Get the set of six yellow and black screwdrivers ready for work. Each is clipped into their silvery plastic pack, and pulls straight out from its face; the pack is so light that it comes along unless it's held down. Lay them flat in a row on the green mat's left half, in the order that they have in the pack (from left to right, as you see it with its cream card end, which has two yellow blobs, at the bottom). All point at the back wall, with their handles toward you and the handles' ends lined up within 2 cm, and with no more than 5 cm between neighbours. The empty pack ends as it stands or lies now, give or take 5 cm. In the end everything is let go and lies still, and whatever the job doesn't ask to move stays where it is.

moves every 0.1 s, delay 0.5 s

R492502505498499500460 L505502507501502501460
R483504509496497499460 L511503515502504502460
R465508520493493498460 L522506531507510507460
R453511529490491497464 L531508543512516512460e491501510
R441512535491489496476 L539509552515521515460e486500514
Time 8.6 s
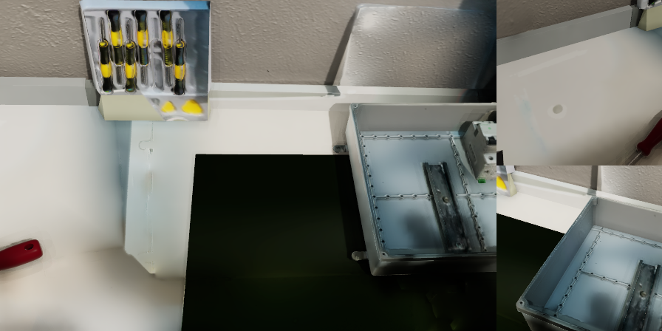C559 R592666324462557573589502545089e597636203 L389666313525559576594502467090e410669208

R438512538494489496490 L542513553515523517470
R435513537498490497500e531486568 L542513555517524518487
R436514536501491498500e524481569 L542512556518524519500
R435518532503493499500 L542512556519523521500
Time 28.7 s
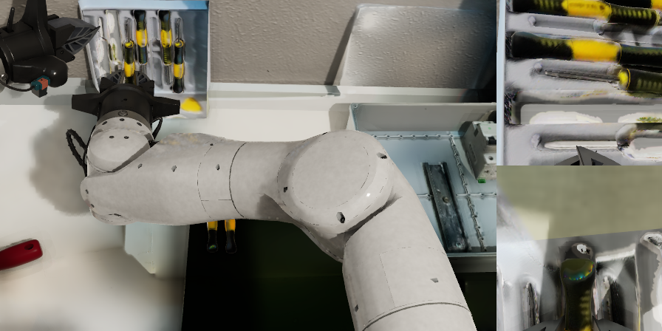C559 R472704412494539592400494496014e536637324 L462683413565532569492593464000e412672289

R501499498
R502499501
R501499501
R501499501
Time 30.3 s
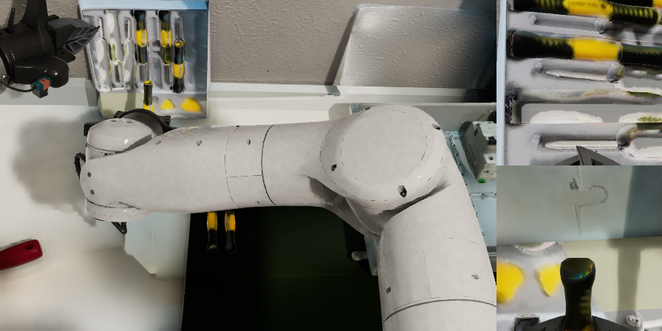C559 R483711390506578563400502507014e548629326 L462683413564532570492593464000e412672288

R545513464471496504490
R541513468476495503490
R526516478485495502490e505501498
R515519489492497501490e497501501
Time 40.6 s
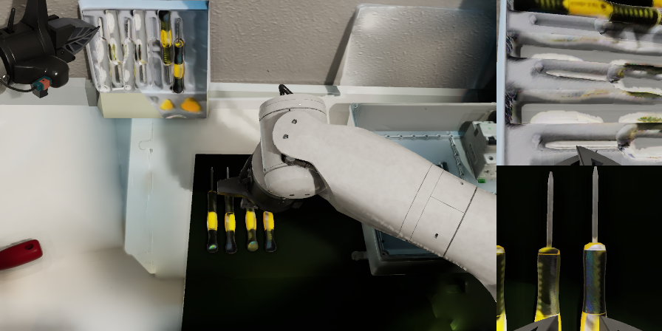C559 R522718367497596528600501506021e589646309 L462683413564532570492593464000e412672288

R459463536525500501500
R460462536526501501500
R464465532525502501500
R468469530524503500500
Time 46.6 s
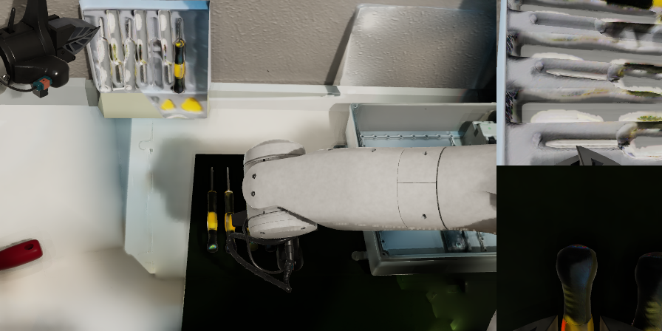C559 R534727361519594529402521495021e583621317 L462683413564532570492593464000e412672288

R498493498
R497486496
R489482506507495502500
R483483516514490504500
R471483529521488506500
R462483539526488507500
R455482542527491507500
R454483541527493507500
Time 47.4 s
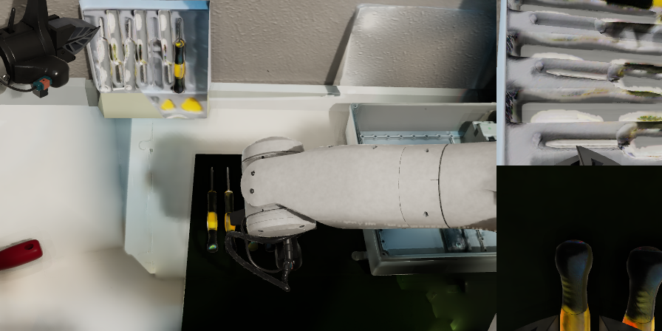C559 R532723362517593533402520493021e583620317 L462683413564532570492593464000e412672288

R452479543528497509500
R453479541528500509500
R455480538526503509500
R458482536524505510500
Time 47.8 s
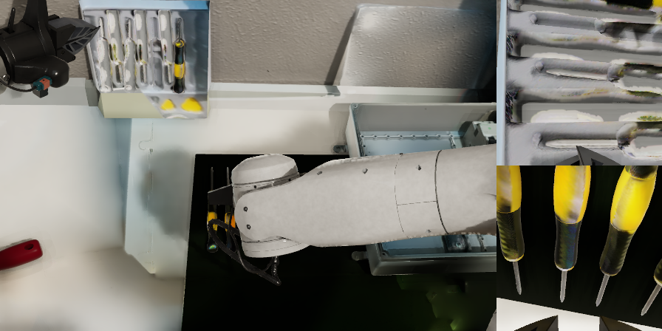C559 R518715378501576565402515484021e579622319 L462683413564532570492593464000e412672288

R472489528516505508500
R484496520509504505500
R495498512505503502500
R498500504
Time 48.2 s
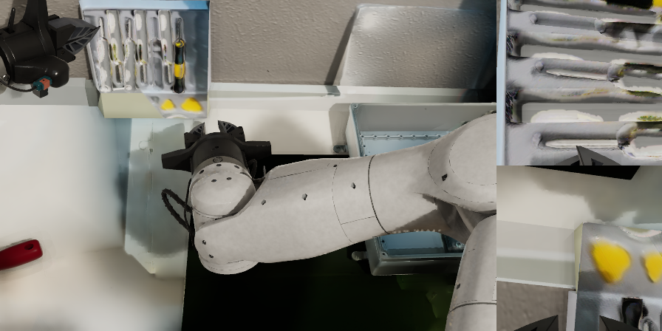C559 R499705395493543590401507488021e565629324 L462683413564532570492593464000e412672288

hold
hold
hold
R500501505
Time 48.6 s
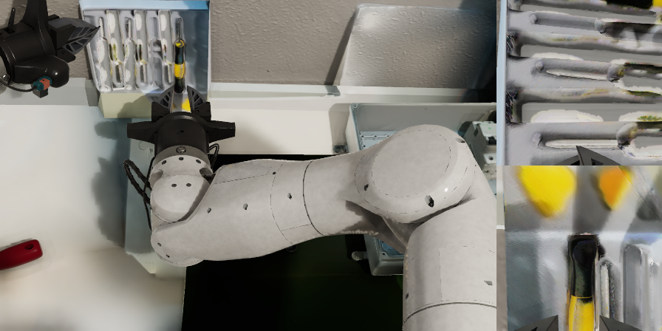C559 R491702404495527596400501494021e554636325 L462683413564532570492593464000e412672288

R500502511
R499504516
R499505519
R499504516
R500502511
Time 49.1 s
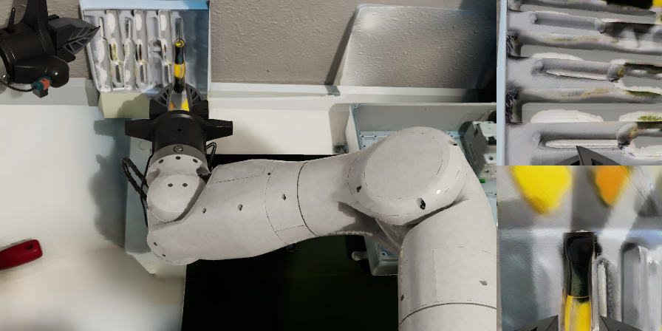C559 R491702405495526596400501495021e552637325 L462683413564532570492593464000e412672288

R499502505500500500480 L497499502
R499501502500500500480 L494498504
R500500498499500500487 L495498504
R500500495499500500487 L495498504
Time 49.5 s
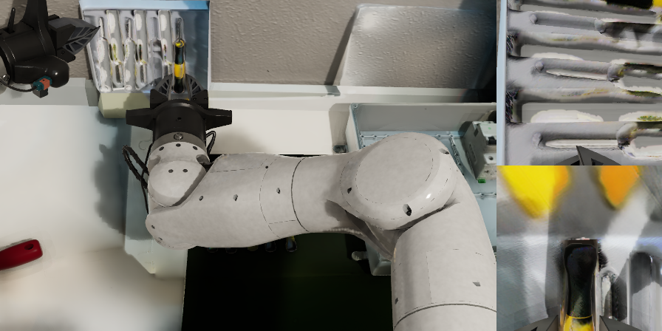C559 R491704412495526596400501495021e551639325 L462683413564532570492593464000e412672288

R500500491500500500487 L496499503
R500500488 L496499503
R501500485 L499500501
R502497485 L502500499
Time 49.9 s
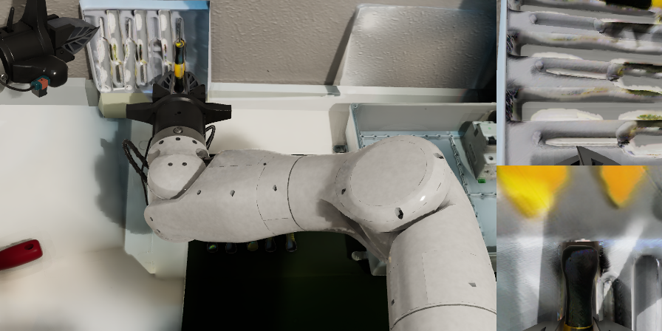C559 R490704413495526596400501495014e550640324 L462683413565532569492593464000e412672289

R501498491
R501499498
R502499501
R501499501
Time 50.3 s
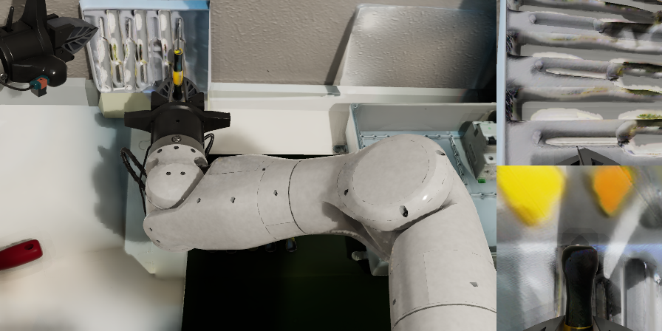C559 R490704408495526596400501495014e551639325 L462683413565532569492593464000e412672289

hold
hold
R504501493495503500490
R508503485489506499490
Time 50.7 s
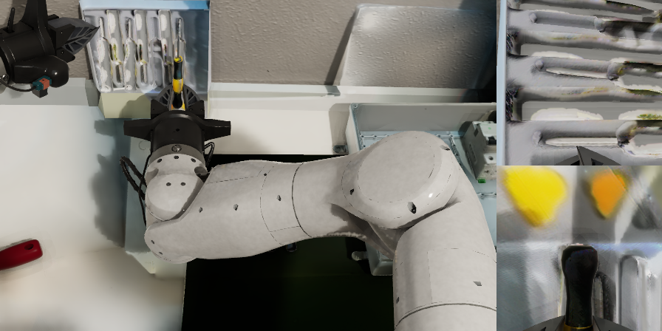C559 R490704406495527596400501495014e552638325 L462683413564532570492593464000e412672288

R520510475477510500490
R532516469467514500490
R543517465462514501490
R547517463460512502490
R552515463460509502490
R552511464462505503490
R553509463464501501490e531485489
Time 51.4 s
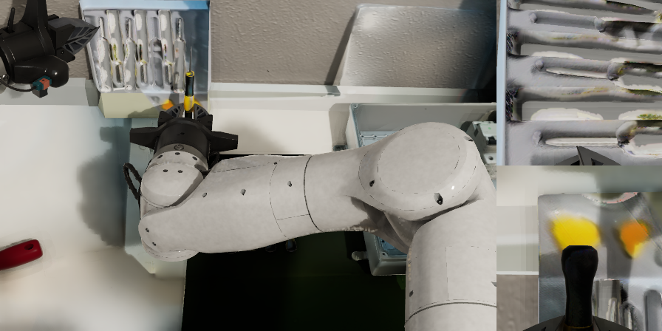C559 R499710396509556583400504509014e558634325 L462683413564532570492593464000e412672288

R555509463466498499490e523487491
R549508466471494497490
R544509469475492495490
R527512480484493496490
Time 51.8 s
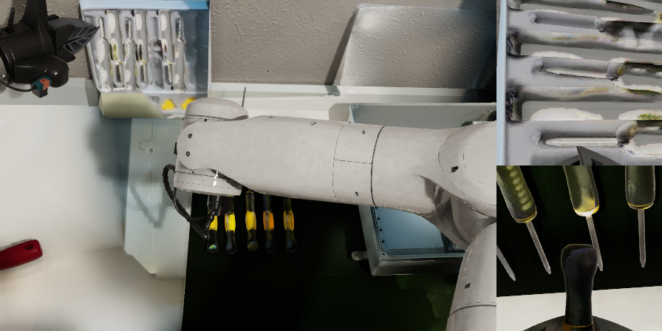C559 R518717378515592535402510515014e572628322 L462683413564532570492593464000e412672288

R516515490492495497490e492498504
R506517494496497498490e490498505
R502514499
R499508501500500500514
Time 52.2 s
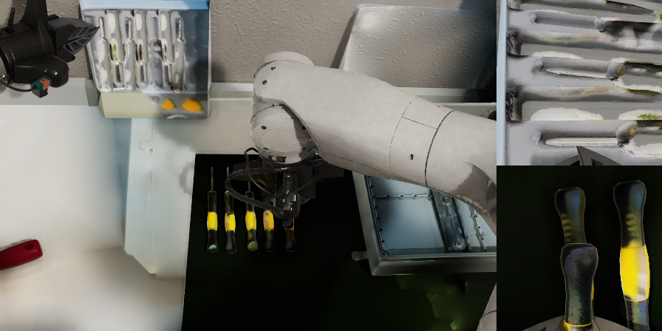C559 R537721363518598493402518500014e579625319 L462683413564532570492593464000e412672288

R499504499500500500508
R499501499500500500505
hold
hold
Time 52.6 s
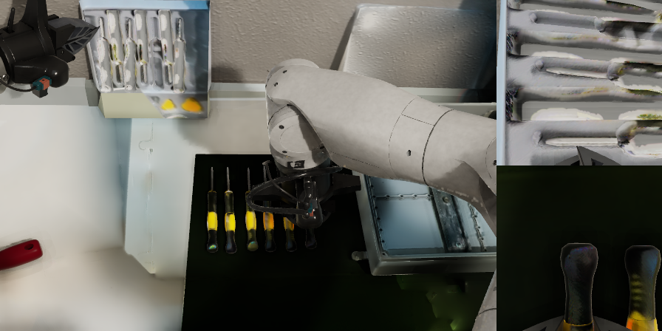C559 R542726361521597487402521495014e578625320 L462683413564532570492593464000e412672288

hold
R497492500 L496498492
R495483502 L492495484
R492465507 L482494472
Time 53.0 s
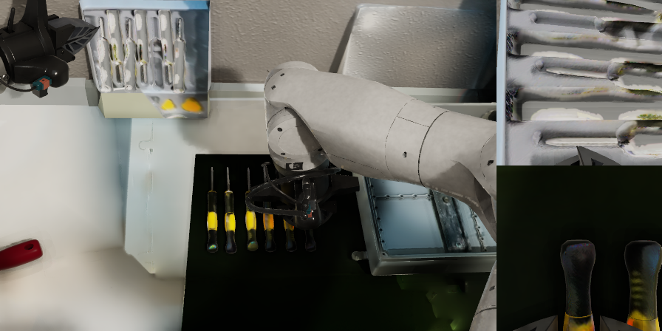C559 R542727361521597487402521495021e577625320 L462683413564532570492593464000e412673288

R489453508 L477492463
R490458508e492466501 L479495467
R493470506e490468501 L484498475
R499486503 L491502487
R500496502 L495502495
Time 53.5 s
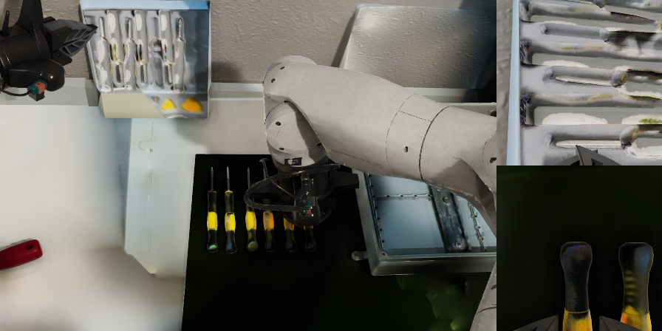C559 R540721361521597486402521496021e577622320 L460680408565531570493593465000e409674283

L498502498
L498501499
L499502499
L499502499
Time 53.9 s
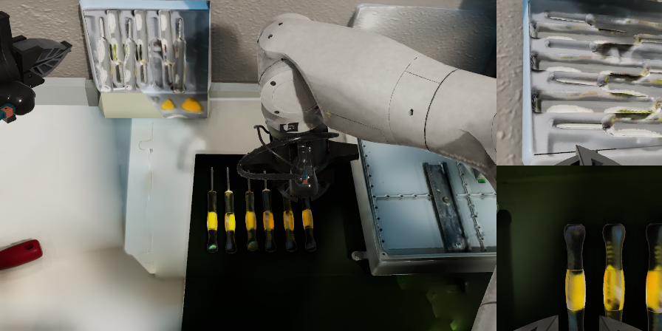C559 R537708364521597487402521496021e575613320 L454677398564531570493593465000e403674275

hold
hold
hold
hold
hold
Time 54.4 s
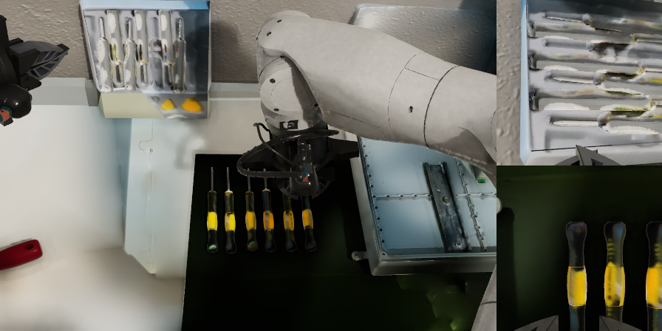C559 R537708363521597487402521495021e575612320 L454678398564532570493593464000e403674274

hold
hold
hold
hold
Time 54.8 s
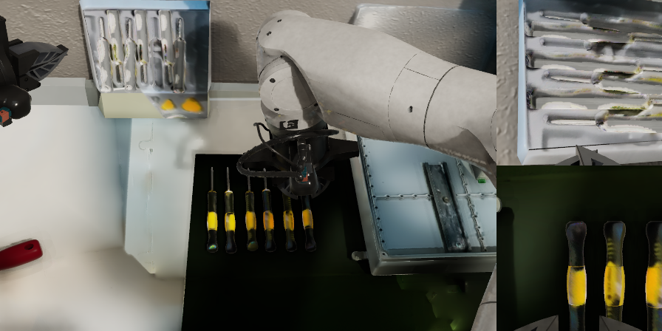C559 R537708363521597487402521495021e575612320 L453678397564532570493593464000e403674274

hold
hold
hold
hold
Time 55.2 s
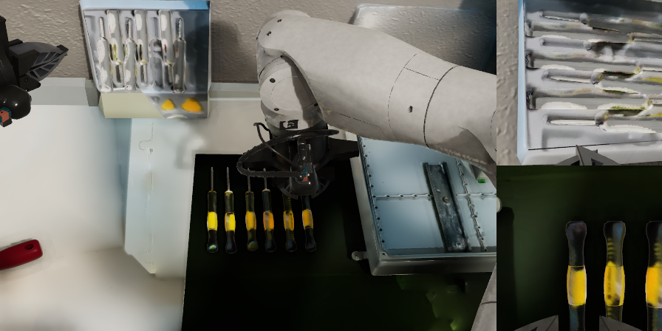C559 R537708363521597487402521495021e575612320 L453678397564532570493593464000e403674274

hold
hold
hold
hold
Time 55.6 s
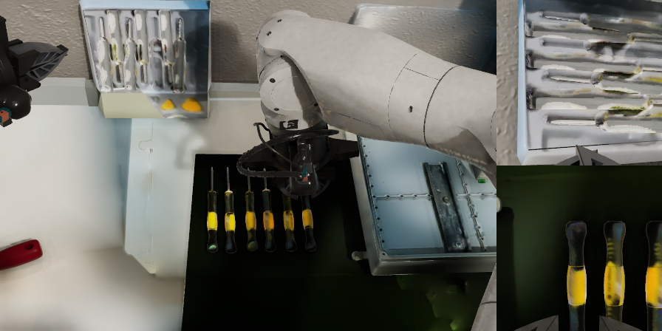C559 R537708363521597487402521495021e575612320 L453678397564532570493593464000e403674274

done
